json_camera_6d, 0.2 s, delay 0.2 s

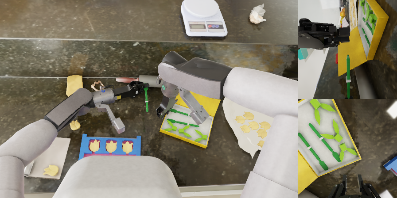R 57 54 896, -10 55 83, -72 53 -45, 23. L -8 -50 959, 92 -26 28, -11 52 85, 2. Camera 846, 9 -56 -82
{"right": {"position": [0.057, 0.054, 0.896], "rotation": [0.688, 0.641, -0.342, -0.719, 0.533, -0.446], "gripper": 0.023}, "left": {"position": [-0.008, -0.050, 0.959], "rotation": [0.363, 0.815, -0.452, -0.112, 0.520, 0.847], "gripper": 0.002}}

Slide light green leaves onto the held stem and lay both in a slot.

{"right": {"position": [0.086, 0.073, 0.898], "rotation": [0.871, 0.446, -0.204, -0.481, 0.697, -0.532], "gripper": 0.023}, "left": {"position": [-0.008, -0.050, 0.959], "rotation": [0.364, 0.814, -0.452, -0.113, 0.520, 0.847], "gripper": 0.000}}
